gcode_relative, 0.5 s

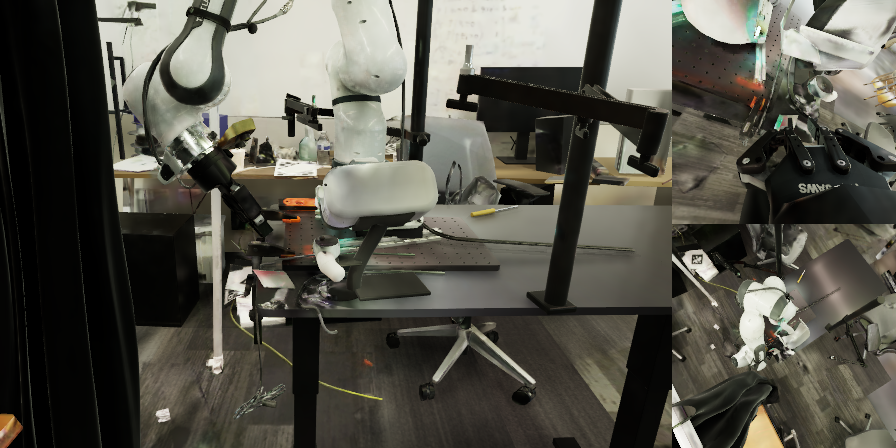R 188 210 116, -64 9 -76, -30 89 35, 27. Camera 75 1127 435, -2 -95 -32, -100 2 0

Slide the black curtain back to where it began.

G91 G1 X2.3 Y27.9 Z18.9 A2.0 B-4.6 C25.3 S0.0
